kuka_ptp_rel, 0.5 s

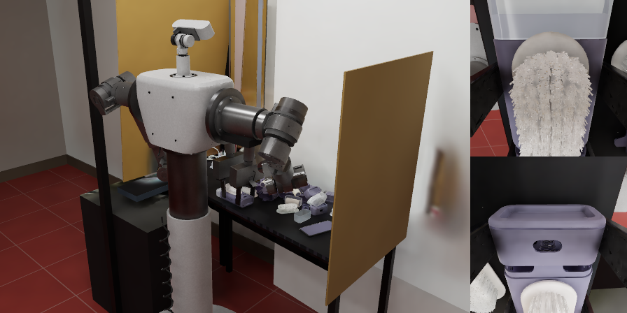R joints 142 -111 -126 -59 22 107 145, 387 51 31, 1 10 -99, -99 15 0, 74. L joints -107 -103 142 -102 -7 121 -138, 400 144 33, 0 -2 -100, 99 -15 1, 74. Camera -1029 -1089 894, 72 61 -34, 65 -76 0

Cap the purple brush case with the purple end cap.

R: PTP_REL {A1 1.77, A2 -0.97, A3 -1.61, A4 3.23, A5 2.12, A6 -2.50, A7 1.28}
R: GRIP(33.7)
L: PTP_REL {A1 -0.03, A2 0.02, A3 0.12, A4 0.01, A5 0.06, A6 0.02, A7 0.12}
L: GRIP(33.1)
